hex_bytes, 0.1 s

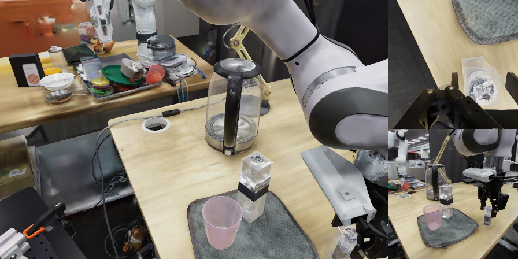R 276 449 298, -1 100 -1, -8 1 100, 62. Camera 511, 0 57 82, 100 0 0

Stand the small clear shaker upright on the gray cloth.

8008008007F47FB80CC3A
